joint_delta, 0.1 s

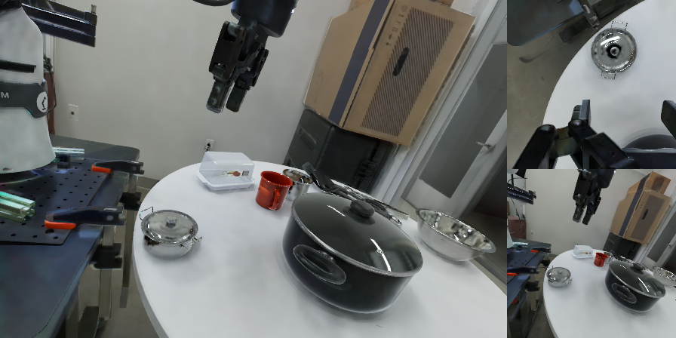R joints -15 -21 -6 -152 -5 123 14, 337 -132 271, -14 2 -99, 49 87 -5, 66. Camera 274 -510 335, 31 88 -35, 94 -22 27

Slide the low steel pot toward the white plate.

R474671467524574597558501
